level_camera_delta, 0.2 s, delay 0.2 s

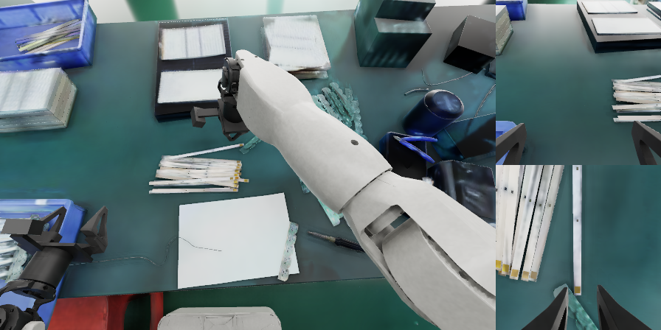R -48 560 354, -17 98 -4, -23 0 97, 24. L -347 490 117, 3 35 94, 100 -3 -2, 89. Camera 624, 0 91 42, 100 0 0

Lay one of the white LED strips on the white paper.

R509517502500502501500 L498502500
